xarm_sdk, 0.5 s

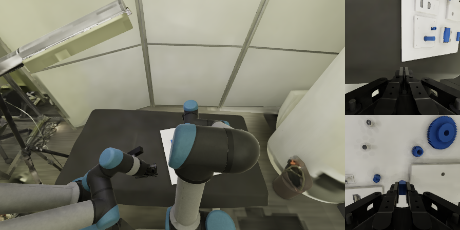R 506 -219 66, -3 -18 -98, 23 -96 17, 11. L 232 18 153, 12 -52 -85, 19 -83 53, 1. Camera -89 -55 959, 66 -2 -75, -1 -100 2
right.set_servo_cartesian([505.9, -218.9, 65.8, 170.2, 4.1, 12.8])
right.set_gripper_position(114)
left.set_servo_cartesian([231.9, 17.9, 153.0, 147.9, -0.2, 13.0])
left.set_gripper_position(11)

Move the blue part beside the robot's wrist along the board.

right.set_servo_cartesian([445.3, -131.9, 53.3, 163.6, 6.0, 11.6])
right.set_gripper_position(0)
left.set_servo_cartesian([231.9, 18.1, 152.8, 147.9, -0.1, 13.0])
left.set_gripper_position(0)
